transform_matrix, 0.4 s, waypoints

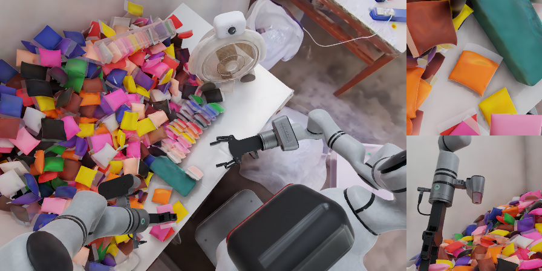R 260 -74 129, 37 93 -3, 93 -37 0, 63. L 203 167 102, -24 -22 -95, -37 -88 30, 48. Camera 180 42 849, 21 -16 -97, -61 -79 0
right matrix: 0.014 0.928 0.373 0.260 0.029 -0.374 0.927 -0.074 0.999 -0.003 -0.032 0.129; gripper: 0.063
left matrix: 0.897 -0.369 -0.244 0.203 -0.421 -0.881 -0.217 0.167 -0.134 0.298 -0.945 0.102; gripper: 0.048

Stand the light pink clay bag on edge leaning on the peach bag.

right matrix: 0.014 0.928 0.373 0.260 0.029 -0.373 0.927 -0.075 0.999 -0.002 -0.032 0.129; gripper: 0.064
left matrix: 0.663 -0.708 -0.245 0.241 -0.744 -0.585 -0.323 0.085 0.086 0.396 -0.914 0.112; gripper: 0.028
